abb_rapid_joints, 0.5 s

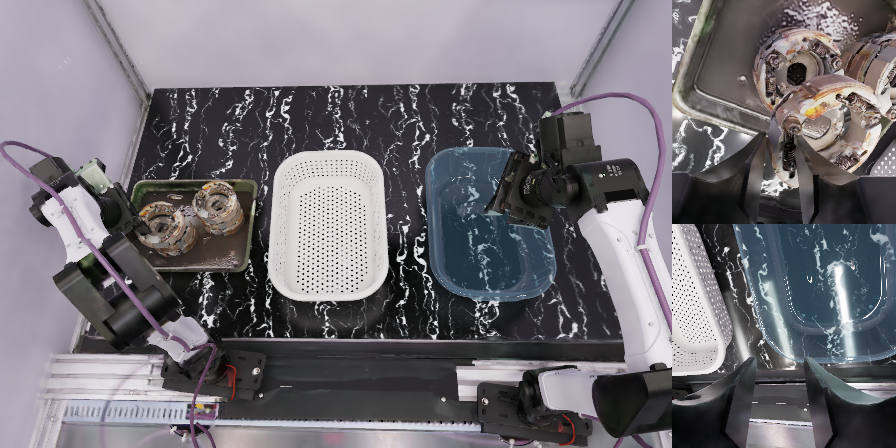R joints 14 77 83 -66 -6 27, 276 -198 253, 47 22 -86, -11 -95 -30, 41. L joints 49 84 64 -50 18 6, 226 491 131, 44 3 -90, 58 -78 26, 26. Camera -161 -2 973, 47 10 -88, 13 -99 -4
T_ROB_R: MoveAbsJ [14.4,77.1,83.3,-65.5,-5.6,27.0], vmax, fine, tool0;
T_ROB_R: g_MoveTo 40.8;
T_ROB_L: MoveAbsJ [48.6,84.1,63.7,-50.1,18.1,6.3], vmax, fine, tool0;
T_ROB_L: g_MoveTo 25.8;

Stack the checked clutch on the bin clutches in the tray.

T_ROB_R: g_MoveTo 41.3;
T_ROB_L: MoveAbsJ [48.9,85.3,63.8,-51.4,21.0,6.4], vmax, fine, tool0;
T_ROB_L: g_MoveTo 0.0;
